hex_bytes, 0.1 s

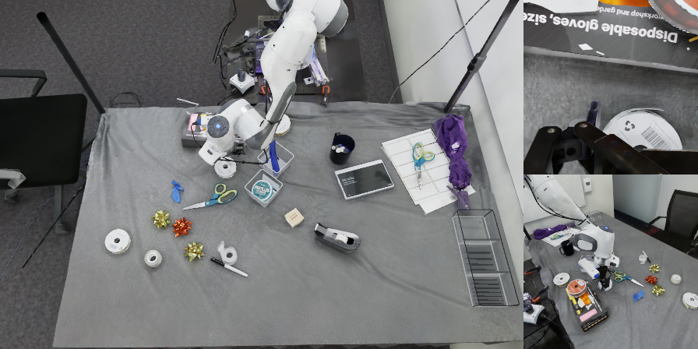R -129 1362 775, -1 96 27, 100 1 2, 88. Camera 1392, 0 89 45, 100 0 0

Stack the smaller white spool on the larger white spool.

7B48057F8800800800000
